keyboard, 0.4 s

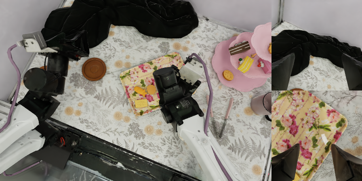R 156 642 161, 40 68 61, 84 0 -55, 58. L -205 507 293, 11 -10 99, 91 -39 -14, 86. Camera 765, 0 98 21, 100 0 0

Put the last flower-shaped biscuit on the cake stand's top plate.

R> a52 f24 s3 k1 e8
